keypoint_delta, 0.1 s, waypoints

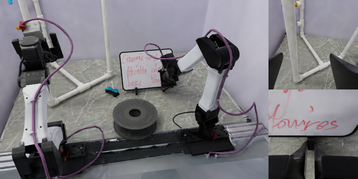R 162 724 978, -13 72 68, 99 2 17, 13. L -355 399 790, -26 -8 96, 96 -9 25, 96. Camera 752, 0 60 80, 100 0 0

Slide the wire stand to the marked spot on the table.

R579499489516499505491498500 L500500500
